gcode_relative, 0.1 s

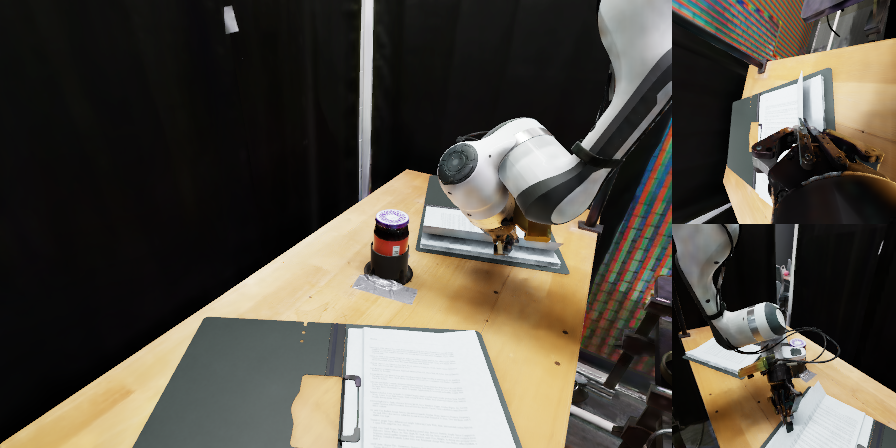R 483 -111 47, -18 -72 -68, -26 70 -67, 2. Camera 358 661 474, 55 -67 -50, -77 -63 -1

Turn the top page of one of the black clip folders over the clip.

G91 G1 X0.0 Y0.0 Z0.0 A0.0 B0.0 C0.0 S0.2
